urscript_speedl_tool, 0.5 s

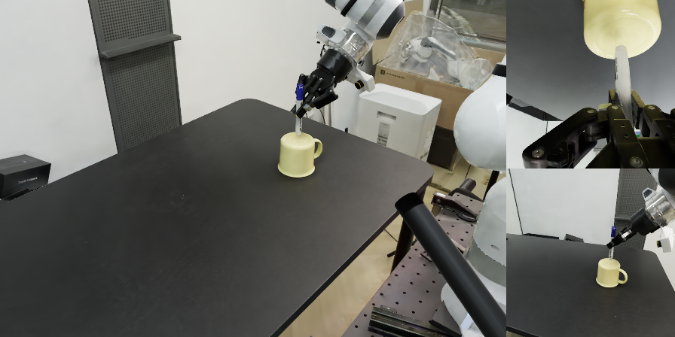R 111 463 970, -61 71 -35, 49 0 -87, 15. Camera 624, 0 54 84, 100 0 0

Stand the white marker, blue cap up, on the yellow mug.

speedl(in_tool([0.013, -0.001, 0.013, 0.00, 0.00, 0.00]), a=5)
rq_move(255)
